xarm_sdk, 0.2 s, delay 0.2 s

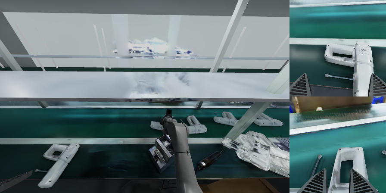R 594 -186 88, 74 -21 -64, -27 -96 0, 45. L 181 617 168, 69 16 -70, 12 -99 -10, 118. Base. Camera 44 25 665, 86 -1 -51, -1 -100 1
right.set_servo_cartesian([593.9, -185.7, 87.8, -179.6, -50.1, -16.1])
right.set_gripper_position(319)
left.set_servo_cartesian([181.3, 617.0, 168.2, -172.0, -44.7, 1.3])
left.set_gripper_position(838)
base.move(0.0, 0.0, 0.0)

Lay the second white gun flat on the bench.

right.set_servo_cartesian([594.6, -184.9, 88.6, -179.9, -50.3, -15.8])
right.set_gripper_position(328)
left.set_servo_cartesian([179.1, 619.2, 169.9, -171.9, -44.7, 1.3])
left.set_gripper_position(850)
